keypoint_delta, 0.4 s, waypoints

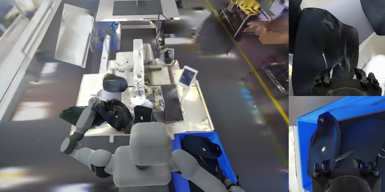R 594 1378 93, -2 82 58, 3 58 -81, 63. L -317 1265 627, 24 91 33, 53 -41 74, 58. Camera 1439, 0 86 51, 100 0 0

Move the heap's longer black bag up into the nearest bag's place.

R499493500501496504501502497 L500495498502497503497502497
